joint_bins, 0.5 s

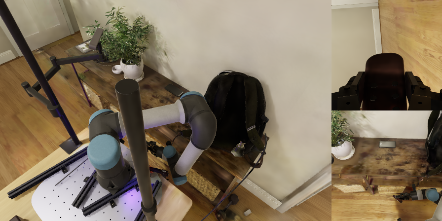R joints -215 0 107 -128 -41 -68, 344 147 137, -7 97 -24, -8 -25 -97, 41. Camera -146 -414 1378, 50 41 -76, 63 -78 0

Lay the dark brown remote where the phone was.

137 119 142 119 128 143 4
